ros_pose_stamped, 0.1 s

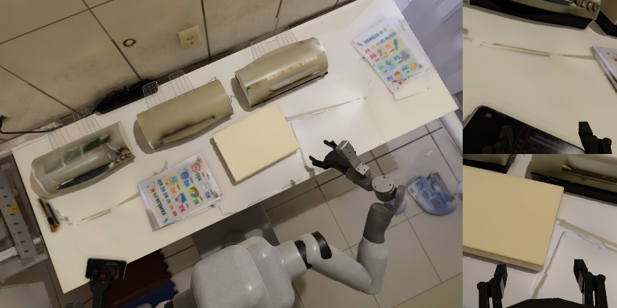R 257 -440 213, 76 28 -58, 36 -93 2, 72. L 191 491 60, 89 -31 -33, -17 -91 37, 70. Camera 224 -78 1301, 14 -6 -99, -42 -91 0
right_pose: {position: {x: 0.2574, y: -0.4403, z: 0.2132}, orientation: {x: -0.874, y: -0.166, z: -0.449, w: 0.076}}
right_gripper: {position: 0.0724}
left_pose: {position: {x: 0.1914, y: 0.4911, z: 0.0604}, orientation: {x: 0.816, y: 0.031, z: 0.538, w: 0.209}}
left_gripper: {position: 0.0703}

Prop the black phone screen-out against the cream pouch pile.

left_pose: {position: {x: 0.1716, y: 0.4987, z: 0.0614}, orientation: {x: 0.776, y: 0.133, z: 0.567, w: 0.241}}
left_gripper: {position: 0.0602}
